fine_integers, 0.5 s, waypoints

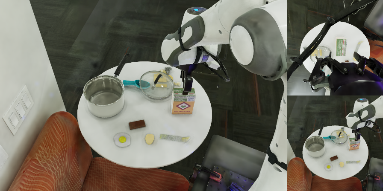R 368 -375 158, 0 0 -100, -44 90 0, 88. Camera 186 381 970, 29 -59 -75, -90 -44 0
36788,-37465,15822,-7079,30552,33,8820

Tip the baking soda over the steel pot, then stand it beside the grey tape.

36486,-37666,9416,-6829,30606,40,8820
